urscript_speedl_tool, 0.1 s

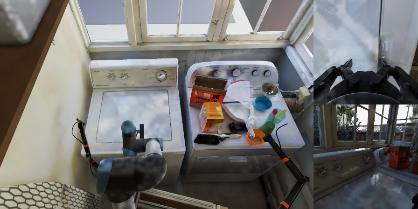R -166 1231 613, -1 96 28, 3 28 -96, 85. Camera 1242, -1 81 58, 100 1 0

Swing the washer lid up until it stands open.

speedl(in_tool([0.000, 0.000, 0.000, 0.00, 0.00, 0.00]), a=5)
rq_move(0)
